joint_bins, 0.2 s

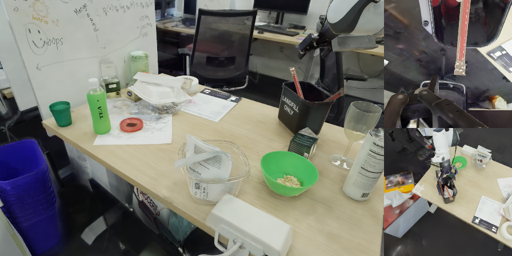R joints -30 33 1 -103 6 170 -10, 690 -391 281, 51 -25 -82, 45 89 0, 91. Camera 268 498 533, 65 -54 -54, -62 -78 2

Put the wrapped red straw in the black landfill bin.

128 128 128 129 128 128 128 255
